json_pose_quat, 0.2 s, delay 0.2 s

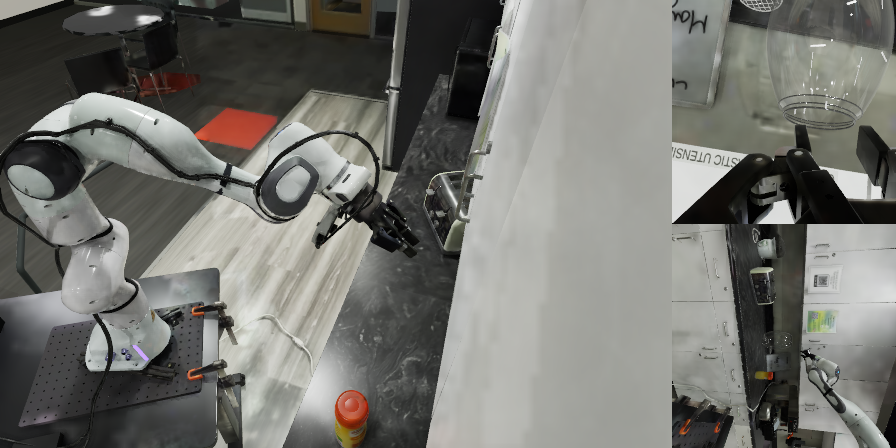R 679 -205 457, 66 -45 -59, 47 87 -15, 37. Camera 401 -735 1050, 16 72 -68, 98 -22 0
{"arm": {"position": [0.679, -0.205, 0.457], "rotation": [0.417, 0.185, 0.873, -0.172], "gripper": 0.037}}

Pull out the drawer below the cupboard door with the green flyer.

{"arm": {"position": [0.646, -0.148, 0.411], "rotation": [0.390, 0.125, 0.884, -0.226], "gripper": 0.036}}
